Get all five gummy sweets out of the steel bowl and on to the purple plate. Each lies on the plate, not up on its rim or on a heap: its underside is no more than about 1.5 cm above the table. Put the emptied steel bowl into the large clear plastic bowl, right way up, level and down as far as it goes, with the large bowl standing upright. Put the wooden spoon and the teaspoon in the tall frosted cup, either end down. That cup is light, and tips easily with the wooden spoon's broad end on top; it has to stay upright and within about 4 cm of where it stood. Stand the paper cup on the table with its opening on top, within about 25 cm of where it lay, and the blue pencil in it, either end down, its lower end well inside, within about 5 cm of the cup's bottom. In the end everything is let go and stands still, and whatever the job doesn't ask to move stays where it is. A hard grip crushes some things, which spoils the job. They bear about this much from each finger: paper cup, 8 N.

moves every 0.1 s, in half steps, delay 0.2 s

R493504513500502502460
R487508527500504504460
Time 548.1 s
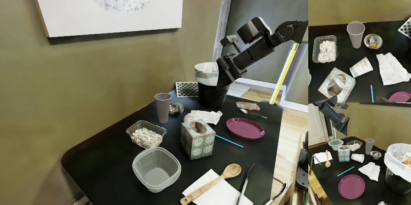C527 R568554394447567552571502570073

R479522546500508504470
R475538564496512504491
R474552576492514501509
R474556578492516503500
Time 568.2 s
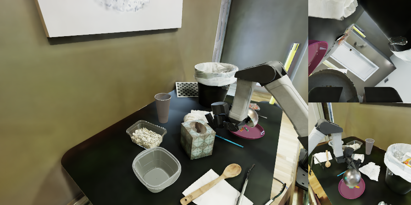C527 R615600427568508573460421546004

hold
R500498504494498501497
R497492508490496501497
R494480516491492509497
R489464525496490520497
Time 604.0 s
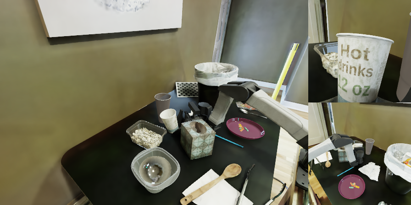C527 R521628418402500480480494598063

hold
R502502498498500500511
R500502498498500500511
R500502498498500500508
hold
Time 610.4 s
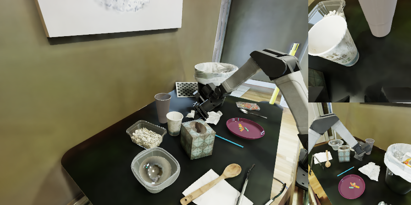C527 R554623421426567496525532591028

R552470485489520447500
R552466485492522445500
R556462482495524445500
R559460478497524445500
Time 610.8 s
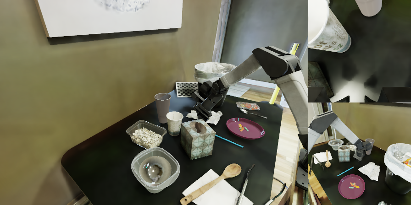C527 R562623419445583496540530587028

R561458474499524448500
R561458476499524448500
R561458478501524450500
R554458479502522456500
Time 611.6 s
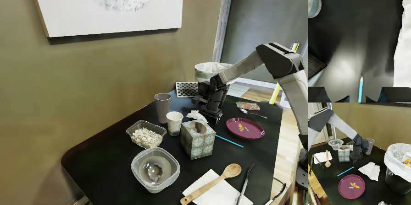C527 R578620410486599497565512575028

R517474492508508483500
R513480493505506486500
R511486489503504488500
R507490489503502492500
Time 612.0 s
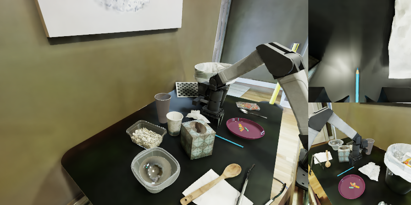C527 R581620409494600498568505573028

R505492488503502492500
R503490490503502494500
R498486498
R498484498
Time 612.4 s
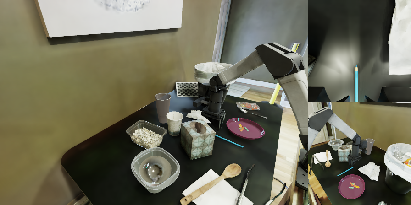C527 R582621408497600498569504573028

R498484500
R498484500
R496486500
R498486500
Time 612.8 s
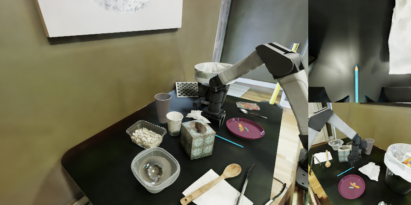C527 R582621408498600498569503572028

R498488500
R500492502
hold
hold
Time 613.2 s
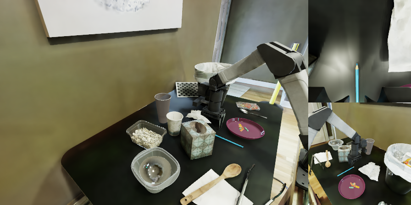C527 R582619408498600500569502572028

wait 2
R495516508502500502500
R491532513504500504500
R493548509
R493560507
R496568504500500502500
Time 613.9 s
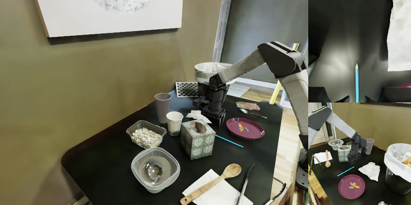C527 R581619408498600500569501572028

R496560504
R496560504
R498556504
R498556502
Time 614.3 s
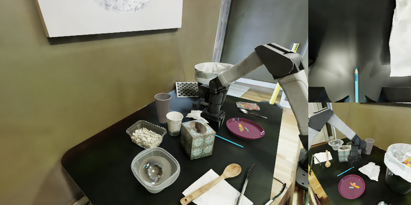C527 R581623408497600501569501572028

R498556500
R500556498498500500500
R500556496496500500500
R500554496
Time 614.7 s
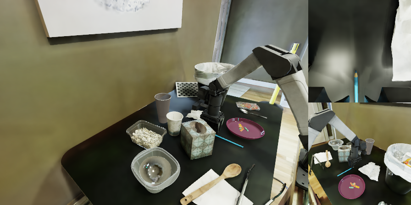C527 R581626408497600501569501572028

R500548496
R500542496
R500538498
R500538498
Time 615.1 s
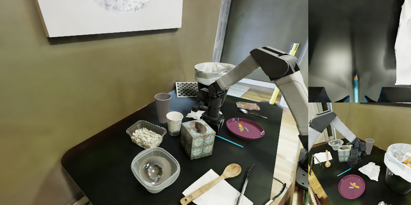C527 R582628408498600500569501572028

R500538498
R500538498
R500532498
R500520498
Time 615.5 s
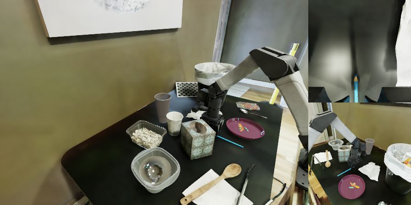C527 R582630408498600500569501572028

R498506504
R498504504
R498504504
R498504504
R498504504
R498504504
R498504504
R496504504
R496504504
R498504504
R498502504502498500472
R498502504502498500472
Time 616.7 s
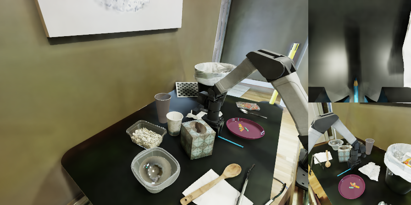C527 R582632407499600499569502572028

R494502499498498502485
R498502498
R498502498
R498502498
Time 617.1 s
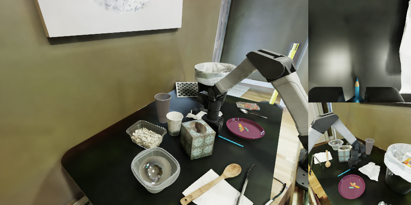C527 R582632408499600501569500572005

R498502498
R498502498
R498502498
R498502498
R498502498
R498502498
R498502498
R498502498
R496502496
R496502496
R498502498
R498502498
R498502498
R501486492494500499496
R506470484492500497496
R501444492496500500496
R494418497500502502496
R479398510507502509496
R463378524516504516496
R444370539528504523496
R434374540531504527496
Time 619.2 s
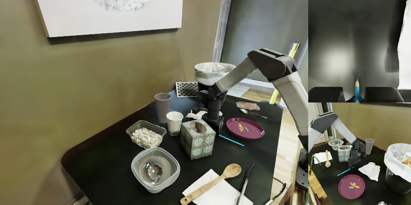C527 R581628409497600503569500572005

R428386537535502530496
R423392542539502534496
R423394544545500537496
R426394541547500537496
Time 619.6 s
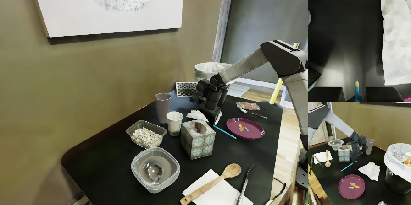C527 R572616415485597519570497571005

R431396531547496537496
R433396529549494537496
R437392526551494535496
R439386524551494535496
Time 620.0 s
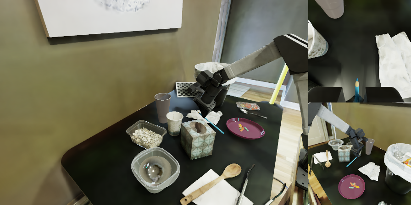C527 R562607420469587538569494572005

R440382520547494533496
R444380518545496531496
R448380517540500526496
R452382513534502524496
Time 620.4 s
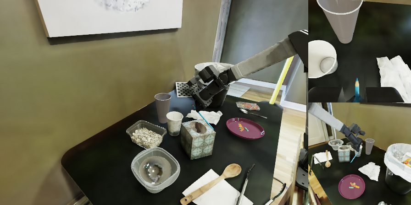C527 R552597422453572551566490574005

R450384513528502523496
R451382511524504523496
R444374512521506526496
R438364514521506530496
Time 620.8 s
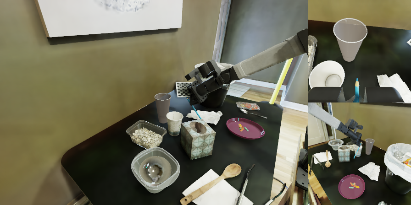C527 R545589422446561558565487575005

R435364511522506536496
R435372507520504538496
R435386504520504542496
R439394504520504542496
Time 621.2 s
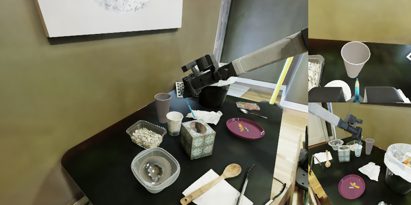C527 R534577424438548562567490574005

R443404504518504540496
R463426504513504529496
R472454503508504521496
R476476500504504517496
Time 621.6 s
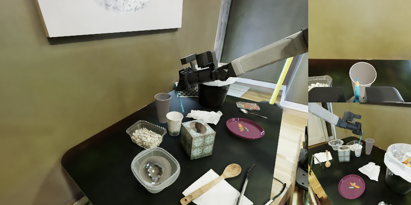C527 R525567424430531565567496574005

R476492496503504512496
R481500494501504510496
R487500493501504508496
R494504495500504504496
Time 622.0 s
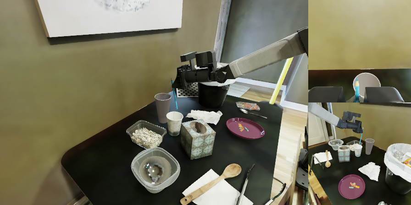C527 R521565424428523565567499574005

R497508494
R499512494
R499514492
R503510492494504499496
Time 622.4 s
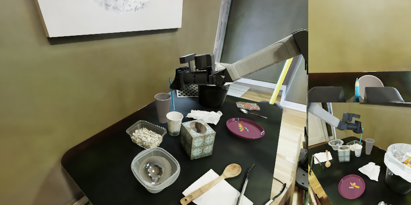C527 R519566424427520565567500574005

R505506494494504497496
R507502495496504498496
R507502495
R507502495
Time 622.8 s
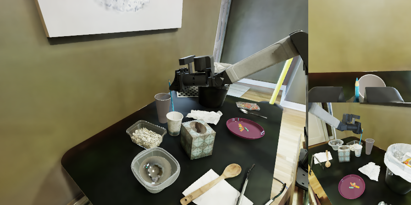C527 R519568424427520565567500575005

R507502495
R505500494
R504500496
R506502497
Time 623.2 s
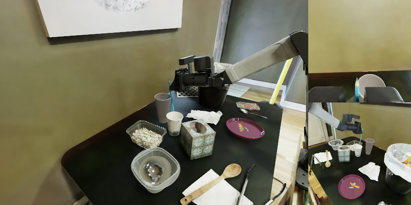C527 R519568424428520566568501574004

R506500497
R504498498
R504496498
R502492498
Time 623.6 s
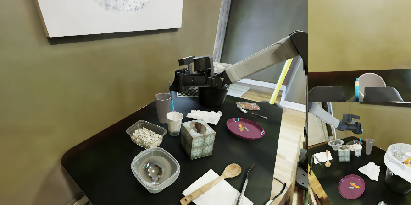C527 R519569423428522566568501573004

R500488500
R500488500
R500486500
R500486500
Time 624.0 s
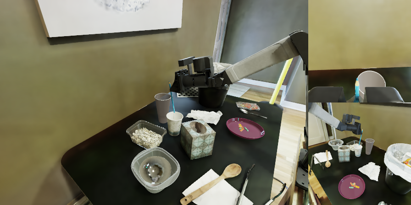C527 R519569423429523566568500573004

R500488500
R500492500
hold
hold
hold
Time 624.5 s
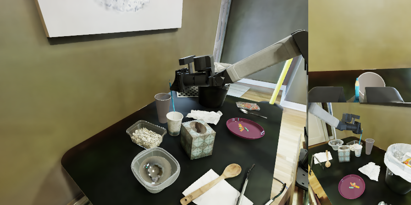C527 R519568423428522566568501573004

R496506502502500504496
R496512504505500509496
R496540502505500509496
R498566502505500507496
R496584502503500506496
R494596503
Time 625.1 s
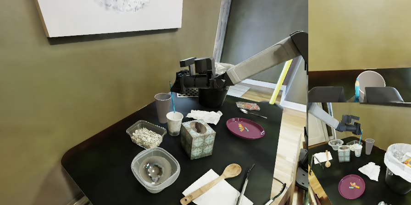C527 R521571422428520566568501573004

R494582503
R494572503500500502496
R492556503
R491546505
